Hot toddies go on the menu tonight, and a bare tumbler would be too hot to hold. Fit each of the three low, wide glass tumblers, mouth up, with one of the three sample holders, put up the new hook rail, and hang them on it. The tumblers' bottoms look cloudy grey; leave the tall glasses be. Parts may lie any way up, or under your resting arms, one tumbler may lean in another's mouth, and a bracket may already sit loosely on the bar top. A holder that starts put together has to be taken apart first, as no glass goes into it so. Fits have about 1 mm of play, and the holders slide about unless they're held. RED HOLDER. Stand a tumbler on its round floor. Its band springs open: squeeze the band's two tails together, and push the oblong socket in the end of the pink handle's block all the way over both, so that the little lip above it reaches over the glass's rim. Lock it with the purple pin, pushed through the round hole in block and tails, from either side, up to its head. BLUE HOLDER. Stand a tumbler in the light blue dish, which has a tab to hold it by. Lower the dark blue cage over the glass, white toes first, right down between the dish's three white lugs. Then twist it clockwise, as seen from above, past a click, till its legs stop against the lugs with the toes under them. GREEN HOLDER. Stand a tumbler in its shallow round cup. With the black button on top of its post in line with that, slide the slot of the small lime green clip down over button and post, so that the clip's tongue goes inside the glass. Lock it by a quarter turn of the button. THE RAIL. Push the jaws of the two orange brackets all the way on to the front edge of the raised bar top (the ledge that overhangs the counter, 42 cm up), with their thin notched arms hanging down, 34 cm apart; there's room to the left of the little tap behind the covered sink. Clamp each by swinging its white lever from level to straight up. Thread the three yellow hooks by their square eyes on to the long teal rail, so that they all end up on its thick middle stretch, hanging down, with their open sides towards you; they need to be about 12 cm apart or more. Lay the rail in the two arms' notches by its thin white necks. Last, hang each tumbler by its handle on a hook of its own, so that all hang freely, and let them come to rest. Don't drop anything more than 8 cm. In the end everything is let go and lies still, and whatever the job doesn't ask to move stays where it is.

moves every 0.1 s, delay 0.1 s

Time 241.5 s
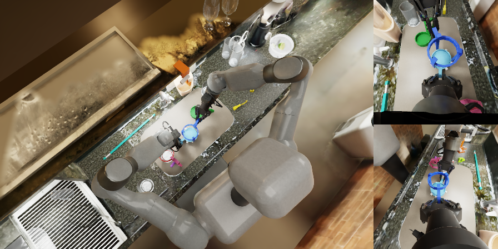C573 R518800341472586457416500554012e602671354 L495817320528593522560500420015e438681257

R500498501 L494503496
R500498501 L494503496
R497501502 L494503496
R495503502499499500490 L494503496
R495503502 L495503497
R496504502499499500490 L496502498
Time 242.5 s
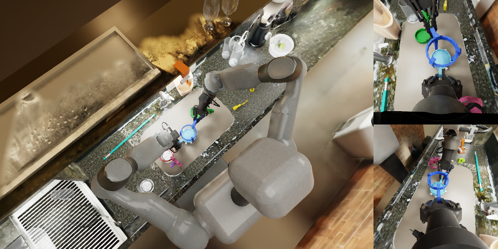C573 R515802342472584454414500552012e598674356 L492818319526594520561500421014e438681257

R499504502498499500490 L502499502
R499505502 L502499502
R499504501 L502499502
R499504500498499501490 L502499502
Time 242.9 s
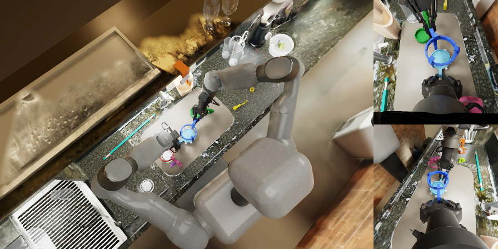C573 R514804343473584453414501551012e597675357 L492818319526594520561500421014e438681257

R499504499 L502499501
R498504499498499501490 L501499501
R498503499
R498503499498498501490
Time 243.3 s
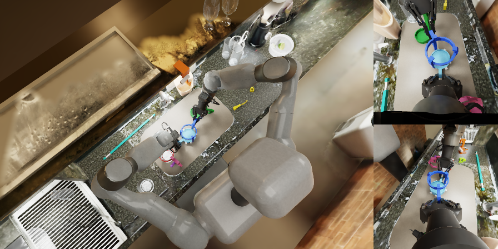C573 R514806343472582451413501550012e596678358 L493818319526594520561500421014e438681257

R498504499
R497504500498499501490
R497503499
R498501499
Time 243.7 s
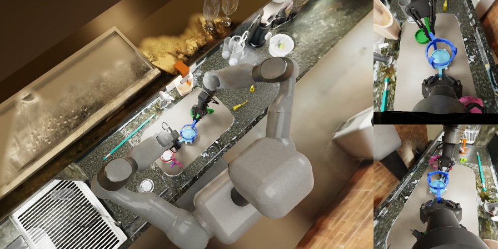C573 R514808343473581449412502548012e595679359 L493818319526594521561500421014e438681257

R497499498
R497498498
R497498499
R497497499
R497497499
R498498499
R498498499
R498498499
R498498499
R498498499
R499498499
R499499499
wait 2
R499501499500499500515 L501500500500500500514
R499503499500499500515 L501500500500500500511
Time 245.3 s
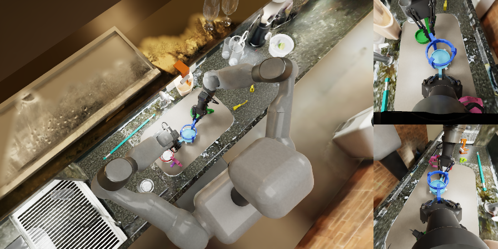C573 R513807343472581448412501548013e594680359 L493818319526594521561500421015e438681257

R502505501500500499512 L500500500500500500508
R506506501
R505505501
R505507500502499498500
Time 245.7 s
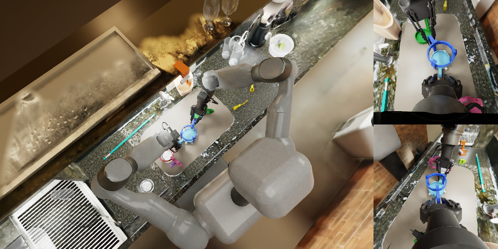C573 R512808343472580448412500548025e593680359 L493818319527594521561500421024e438681257

R505509500504499497500
R506509498504499497500
R506507499502499497500
R507508499503499497500
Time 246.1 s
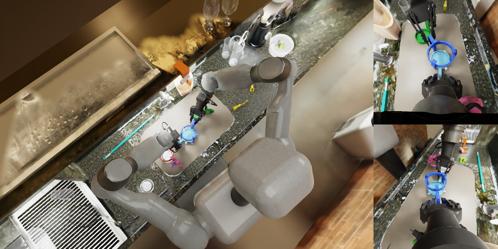C573 R512809342473583451412499547025e592679359 L493818319527594521561500421024e438681257

R506509500504500497500
R507509498504499497500
R507507499503499497500
R507505500501499497500
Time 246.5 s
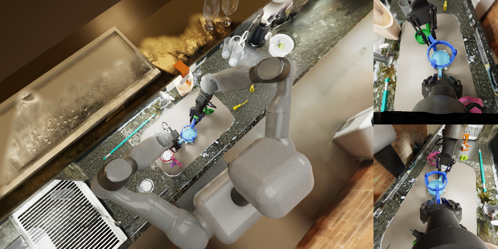C573 R511811342474585455412499547025e591678358 L493818319527594521561500421024e438681257

R507505501
R506505502
R506505501
R506505501
R505504501
